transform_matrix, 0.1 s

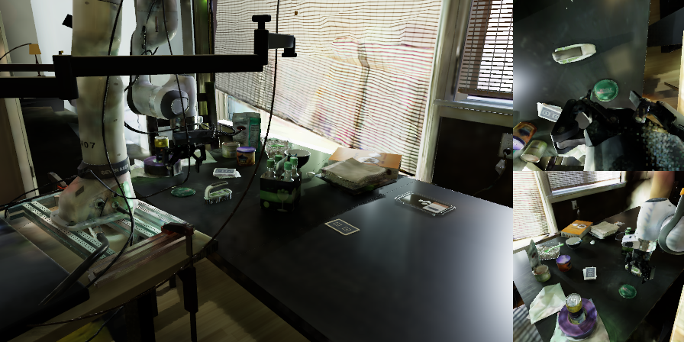R 318 65 87, 2 7 -100, -93 38 0, 88. Camera -488 -931 545, 73 60 -33, 64 -77 1
matrix: -0.376 -0.926 0.023 0.318 -0.924 0.377 0.069 0.065 -0.072 0.004 -0.997 0.087; gripper: 0.088

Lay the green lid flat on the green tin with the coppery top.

matrix: -0.379 -0.925 0.032 0.324 -0.921 0.381 0.078 0.071 -0.084 0.000 -0.996 0.074
